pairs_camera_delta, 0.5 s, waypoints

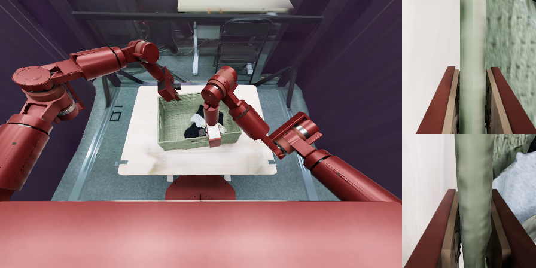R 51 17 625, 8 43 90, -14 -89 44, 9. L -122 -193 726, 37 36 85, 13 89 -44, 10. Base. Head 0 64. Camera 701, 0 -44 -90

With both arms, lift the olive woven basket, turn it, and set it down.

R: position x=+0 y=+0 z=+0 rotation rx=+0.0 ry=-0.1 rz=-0.1 grip=-9 | L: position x=+0 y=+0 z=+0 grip=-10 | base forward=+5 left=+11 turn_left=+2.9
